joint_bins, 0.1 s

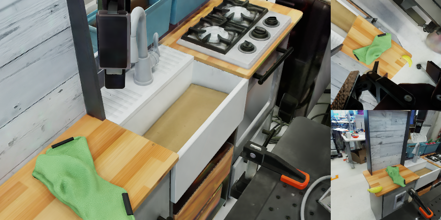R joints -4 -2 7 -140 3 140 -39, 486 28 363, 4 3 -100, -65 76 0, 84. Camera 189 331 665, 44 -60 -67, -80 -60 0

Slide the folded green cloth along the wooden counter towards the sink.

118 148 136 138 128 137 110 253
